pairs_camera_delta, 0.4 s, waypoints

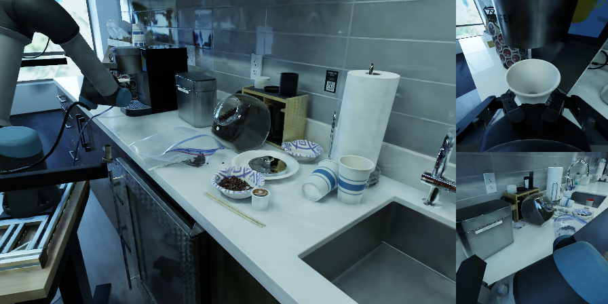R -534 -308 1504, 10 12 99, 99 6 -11, 74. Camera 460, 1 -92 -40

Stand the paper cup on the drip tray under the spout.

position x=-6 y=-14 z=+53 rotation rx=+0.5 ry=-0.6 rz=+0.1 grip=-40
